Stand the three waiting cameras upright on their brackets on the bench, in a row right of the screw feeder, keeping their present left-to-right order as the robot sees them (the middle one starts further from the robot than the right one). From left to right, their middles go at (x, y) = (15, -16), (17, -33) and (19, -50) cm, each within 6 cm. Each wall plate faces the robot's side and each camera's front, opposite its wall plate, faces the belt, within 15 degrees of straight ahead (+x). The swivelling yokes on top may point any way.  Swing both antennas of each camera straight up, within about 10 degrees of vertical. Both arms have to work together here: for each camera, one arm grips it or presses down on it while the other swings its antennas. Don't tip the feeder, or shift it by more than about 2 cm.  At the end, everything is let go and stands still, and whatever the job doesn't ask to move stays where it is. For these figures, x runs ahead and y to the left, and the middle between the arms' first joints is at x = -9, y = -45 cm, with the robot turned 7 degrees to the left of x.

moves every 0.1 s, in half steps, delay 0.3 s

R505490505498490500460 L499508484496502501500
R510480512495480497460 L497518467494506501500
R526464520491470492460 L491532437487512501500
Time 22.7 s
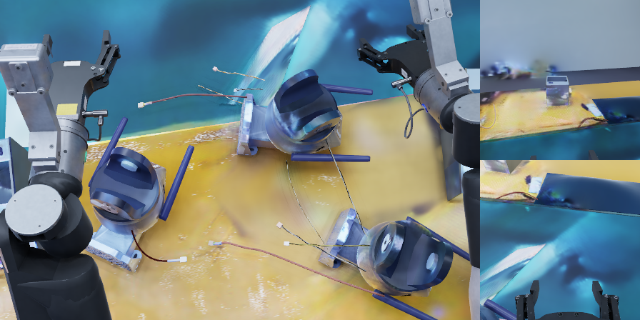C575 R559713359477560577596500529071e594702237 L448679341497528596600499503071e460704209

R528454522491462492461 L486544413483514504500
R541442517492456488473 L478542391480518506500
R541438509490452488489 L479542377476522505500
R545430489493450486500 L468532372476524505500
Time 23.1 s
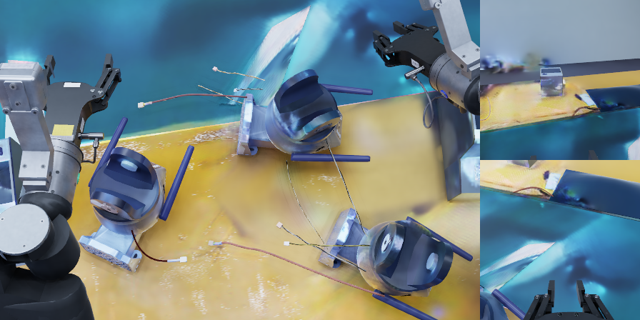C575 R560708361461565566587502549012e607693245 L448684330505535593600499495071e454703200

R543428472494450489500 L468524372476526505500e415434382
R538430445494452491500 L469532379474524507500e421420389
R533430423496456491500 L478544385471524510500
R523436403497462493500e566420467 L494572403467520511500
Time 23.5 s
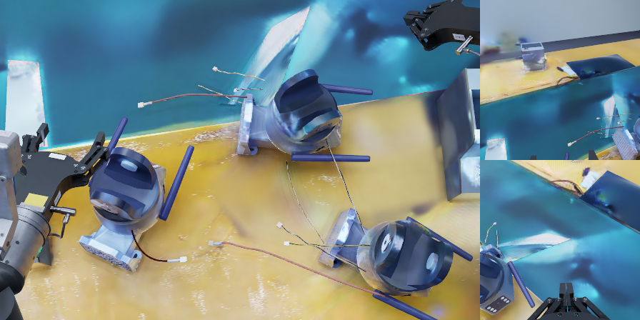C575 R564695356444571543562502579000e626673255 L445690305522549584597497476071e441695180

R516444387497466497500e566426451 L507592420466518515500
R517456375497472497500 L521598441468514514500
R510458369496476499500 L528596457471510512500
R502466374496482501500 L524574472478508508500e475476503
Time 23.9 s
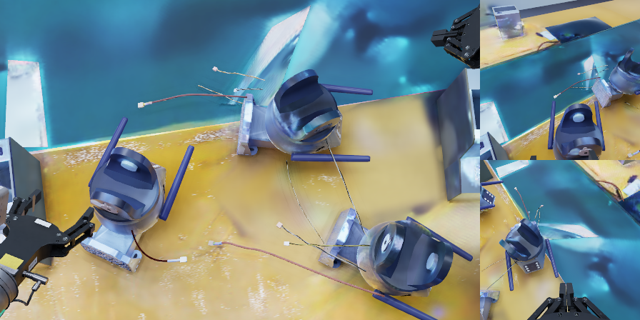C575 R568682337436574522536503593000e639656250 L443703286529568568593498463071e430682165

R498472385495488503500e545394412 L518552483487506505500e476480505
R490478396491492504500e533360413 L508528491493502505500
R486482403489496506500 L507510495
R466480419483506513500
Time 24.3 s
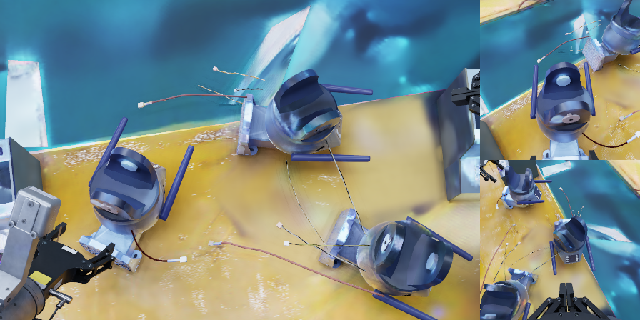C575 R566672312430570511522507597000e648640236 L447717280527579556591499458071e426677163

R453478431476516517500e497442448
R426472464473526529500e502502480 Le488486499
R411472495472534537500 Le488484499
R413482516472530535500
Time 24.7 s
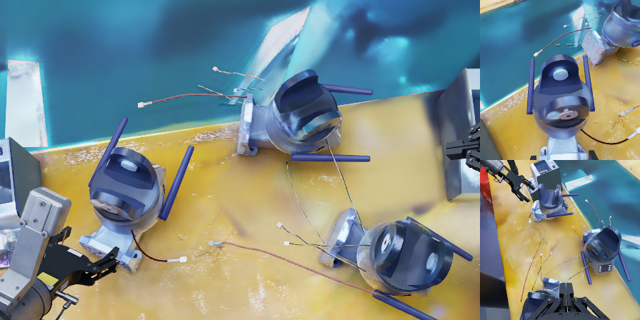C575 R558666294422563505524522595000e651620224 L447719280527580554591498458071e425676163

R421490526475526531500
R437492525482520525500
R453498519488514518500
R475500511494508509500 Le490486500
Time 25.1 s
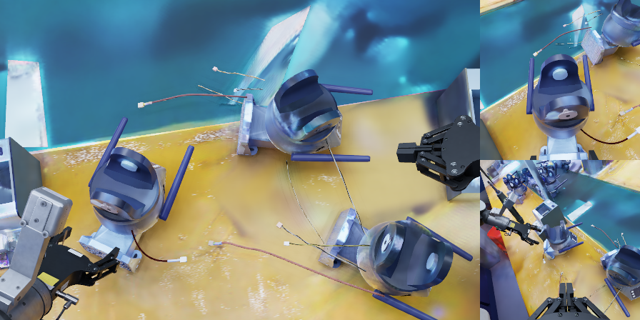C575 R541661298411544515537546581000e651625225 L448719279526580554591499458071e423674163

R490500500 Le490486500
hold
hold
hold
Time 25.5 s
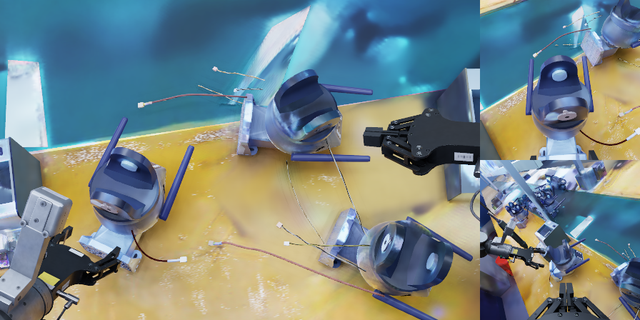C575 R536661300409538519538553576000e651632229 L448719279527580554591498458071e423674163

hold
L503514507
L506528511498500502500
L514556521493502505500
L518572530492502507500
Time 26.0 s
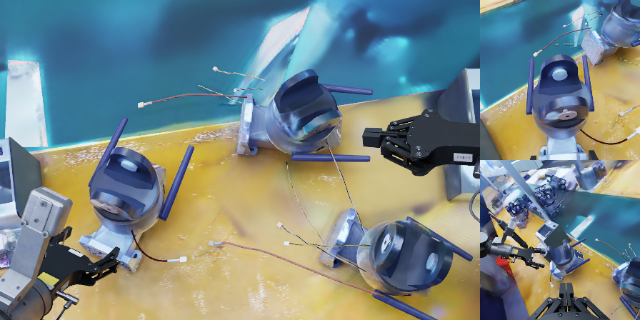C575 R536661300409538519538553576000e651632229 L448719280526580555591499458071e422674165

L520574529495502503500
L519568527498504502500e492512537
L514552519496502501500e489506534
L508536512493502503500
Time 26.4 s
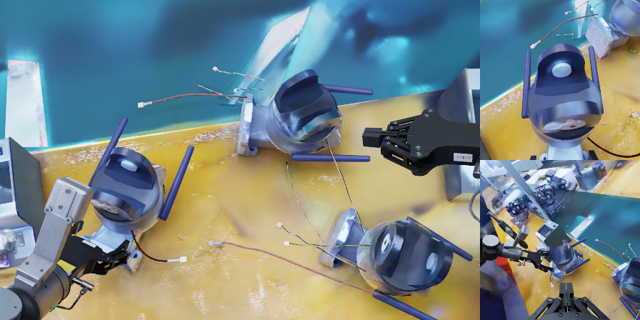C575 R536661300409538519538553576000e651632229 L450732285524582551590500457071e421677171

L506520509
L503512507496500501500
L502506502498500502476
L502502502500500500476
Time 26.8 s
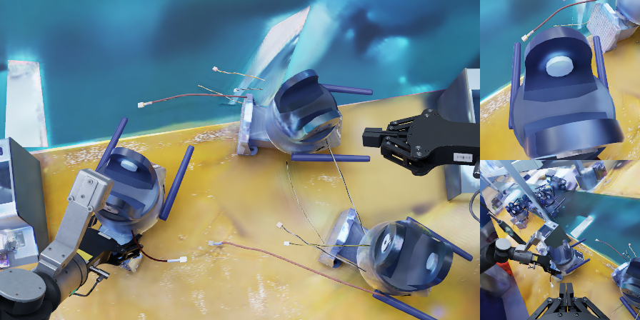C575 R536661300409538519538553576000e651632229 L452740288524584549590500456071e420679176

L500502500500500500485
L500502500500500500488e493494505
L500502500500500500488
L502502500500500500488
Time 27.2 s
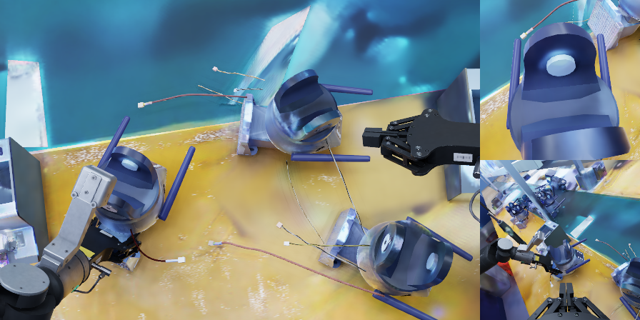C575 R536661300409538519538553576000e651632229 L452740288523585548590500456060e420679178

hold
hold
hold
hold
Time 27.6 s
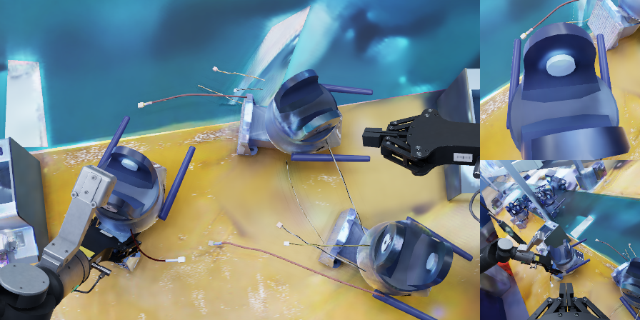C575 R536661300409538519538553576000e651634231 L452740289523585548590500456060e420679178

R486506499499496496500 L498490498
R474512498500494490500 L499478496
R455512499503490486500 L494472480500492500490
R444514496504488482500 L491472467502486500490
R419518495505486478500 L492486443500478500490
R406524492505484475500 L495496429500472498490e543492415
R392528487506482473500 L502500433500472498490e547492422
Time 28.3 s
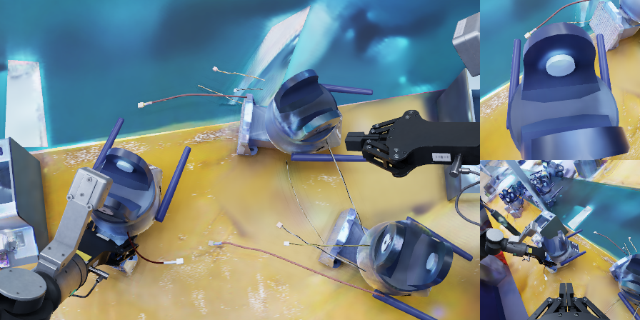C575 R529666300414549515541548578000e645646242 L451737285520585549592500461060e422678173

R392534489506484471500 L504498444500476498490
R392546489504490470500e399478607 L509498459500482498490
R392556489504496470500e396460594 L507500469500484498490
R406570492503510474500 L504504482500490498490
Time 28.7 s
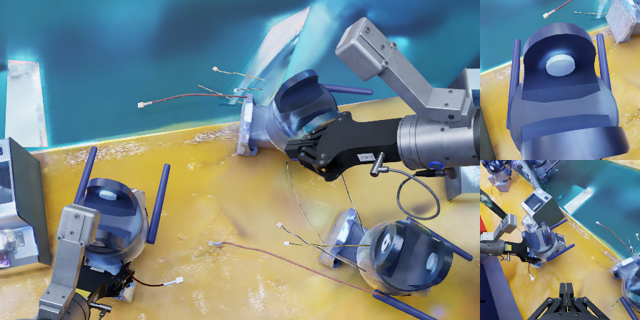C575 R510674299425566509543537582000e628658263 L450737272511585552598501479060e430678160

R414578492502520480500 L502508492e491484492
R430604491503516486500 L500508500e477482501
R439620491506510493500 L502508498
R454632494506500499500 L502504500
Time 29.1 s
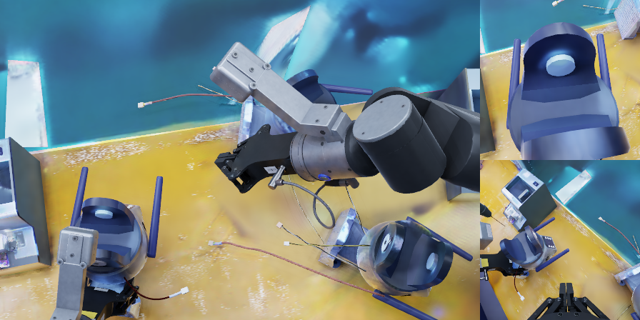C575 R491688299439578516556527579000e610657277 L450739268507585552599499487060e436678154

R461634492507490504500 L501502504
R478624499507488504500
R484612497507486504500 Le478486506
R491582502507488504500 Le474482507
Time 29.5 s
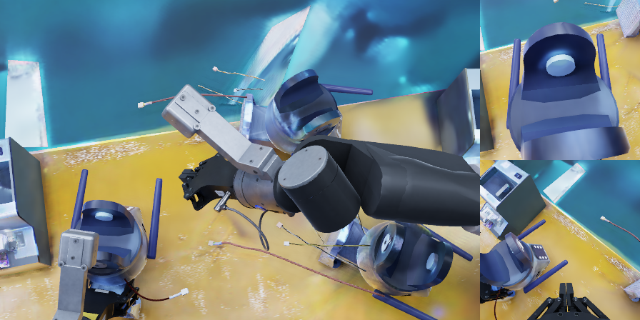C575 R480710300439576524557520580000e600666277 L450740267507585552599499487060e433676154

R496564499504492501500e499522487
R500532500e498516491
R501514496
hold
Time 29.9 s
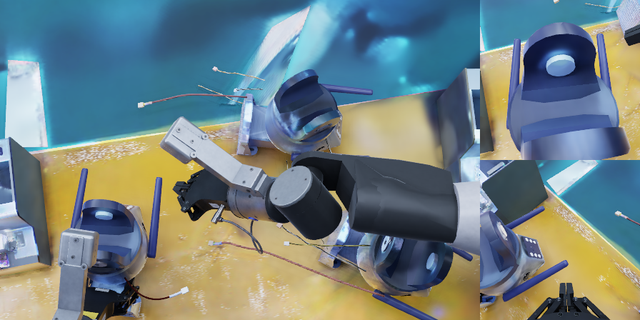C575 R477727301435572523549517586000e600672274 L450740268507585552599500487060e431675155

hold
R496506501504492501500
R491510502508484500500
R478526510518472500500
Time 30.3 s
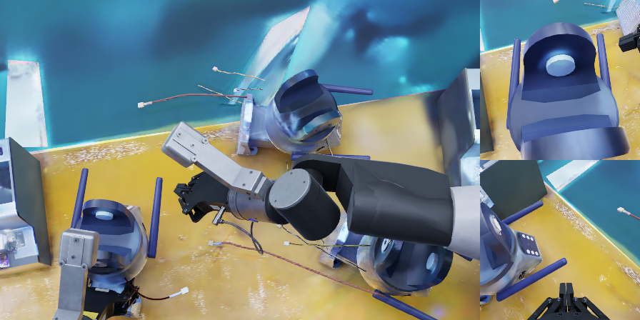C575 R477729301435573522549517585000e599673274 L450740268508585552599499486060e431674155

R462538514526462502500
R466542513525464499500
R472534515522470501500
R486500509510482500500
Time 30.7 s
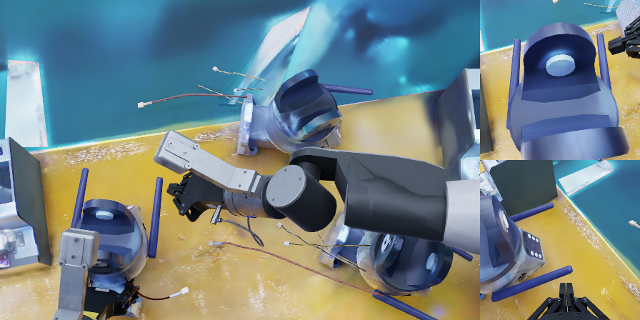C575 R472733302430569518531507595000e597671276 L451740268508585552599500486060e430674155

R502474502500494498500
R503430488489498502500
R503404476479498502500
R490390449477498501500e510492502
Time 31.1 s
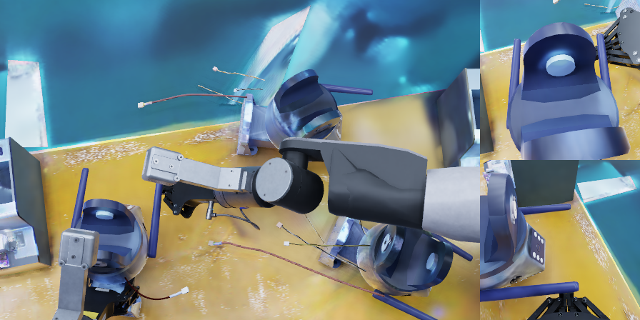C575 R468734302427567513517499599000e593667278 L451740268508585552599500486060e430674155

R481392426477498501500e497508497
R475426415479496502500
R477454426484496501500
R483482443488498499500
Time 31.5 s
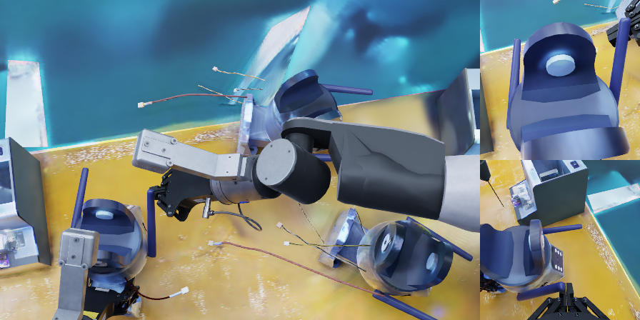C575 R467714292427569501517516597000e594665279 L451740268508585552599500486060e430674155

R486492458492498500500
R505494497495502497500
R518488532495506495500
R511488566492520488500
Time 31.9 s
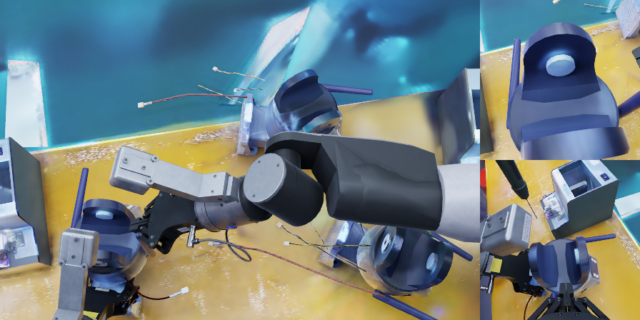C575 R463708281427568494515525596000e592667279 L451740268508585552599500486060e430674155

R498494577488532481500
R478496563486536479500
R471500551484538480500e432478514
R459520547486532487500e436474513
